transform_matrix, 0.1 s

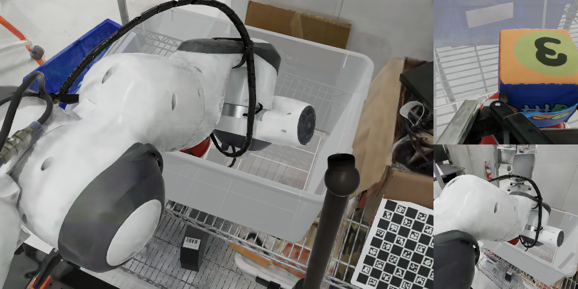R 732 69 145, 22 84 -49, 97 -23 3, 68. Camera 158 -296 907, 53 27 -80, 45 -89 0
matrix: 0.093 0.972 0.216 0.732 0.486 -0.234 0.842 0.069 0.869 0.027 -0.495 0.145; gripper: 0.068

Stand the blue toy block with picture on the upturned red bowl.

matrix: 0.115 0.974 0.194 0.723 0.496 -0.226 0.839 0.079 0.861 0.000 -0.509 0.138; gripper: 0.028
